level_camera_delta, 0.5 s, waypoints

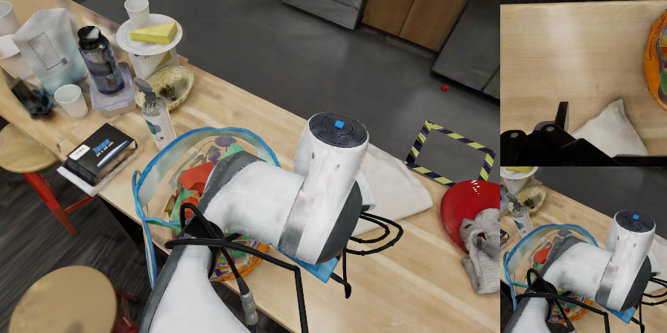R 104 646 245, 0 100 -4, -80 3 60, 88. Camera 882, 0 83 55, 100 0 0

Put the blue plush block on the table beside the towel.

R569516661500576499500
